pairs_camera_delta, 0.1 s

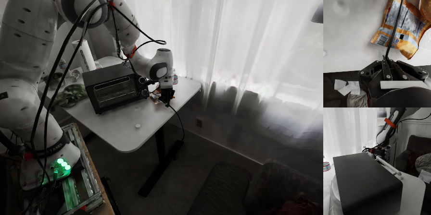R 36 -17 989, 6 78 63, 67 -50 55, 6. Camera 632, -6 -78 -63

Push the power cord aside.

position x=+0 y=+0 z=+0 rotation rx=+0.0 ry=+0.1 rz=+0.0 grip=-6
